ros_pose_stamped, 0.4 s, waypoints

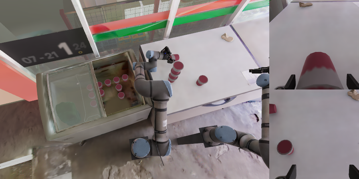R 378 -554 971, 51 3 -86, 4 -100 -2, 87. L 784 -158 635, 13 -86 -50, -99 -15 0, 87. Camera 3 350 1839, 38 -6 -92, -15 -99 0
right_pose: {position: {x: 0.3782, y: -0.5545, z: 0.9710}, orientation: {x: -0.965, y: -0.017, z: -0.262, w: 0.014}}
right_gripper: {position: 0.0871}
left_pose: {position: {x: 0.7841, y: -0.1580, z: 0.6347}, orientation: {x: 0.658, y: -0.563, z: 0.379, w: 0.327}}
left_gripper: {position: 0.0873}

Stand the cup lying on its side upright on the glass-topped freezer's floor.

right_gripper: {position: 0.0872}
left_pose: {position: {x: 0.7845, y: -0.1605, z: 0.6330}, orientation: {x: 0.660, y: -0.561, z: 0.380, w: 0.326}}
left_gripper: {position: 0.0725}
